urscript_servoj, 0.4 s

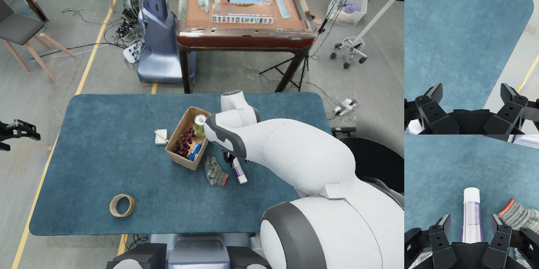R joints 4 29 7 -111 -10 105 130, 460 -189 73, -54 -21 -82, -36 93 0, 58. L joints 13 -5 22 -121 2 118 144, 437 556 313, 4 1 -100, -42 91 0, 85. Camera 243 -27 862, 40 1 -91, 3 -100 0
servoj([0.0670, 0.5118, 0.1302, -1.9342, -0.1687, 1.8243, 2.2742]) # right
rq_move(81) # right
servoj([0.2182, -0.0919, 0.3913, -2.1110, 0.0294, 2.0628, 2.5118]) # left
rq_move(0) # left

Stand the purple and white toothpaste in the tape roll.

servoj([0.0670, 0.5118, 0.1302, -1.9358, -0.1687, 1.8243, 2.2742]) # right
servoj([0.2200, -0.0479, 0.3963, -2.0608, 0.0175, 2.0118, 2.5428]) # left
rq_move(1) # left
